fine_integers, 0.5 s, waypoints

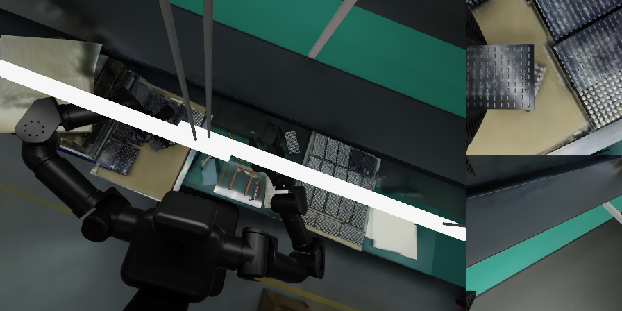R 480 -177 294, 80 52 -29, 54 -41 74, 108. L 360 246 104, -1 0 -100, -57 -82 0, 68. Camera 131 -57 1177, 22 -5 -97, 24 -96 11
48035,-17718,29411,17882,15873,17442,10780,35984,24639,10425,29940,-9403,-74,6777

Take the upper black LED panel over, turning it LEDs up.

42239,-7562,25206,16566,16799,20199,10780,36002,24659,10414,29930,-9426,-81,5217
